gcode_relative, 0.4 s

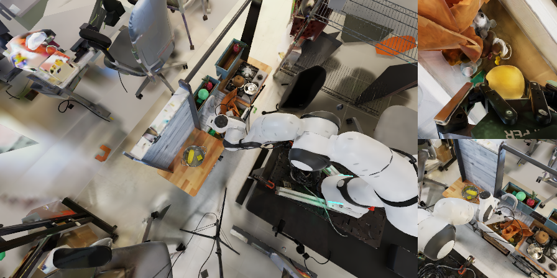R 691 -37 66, 7 -19 -98, -77 62 -18, 57. Camera 558 315 1152, 14 -22 -96, -85 -53 0

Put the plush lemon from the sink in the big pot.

G91 G1 X-3.5 Y11.7 Z59.8 A0.0 B0.0 C0.0 S16.1
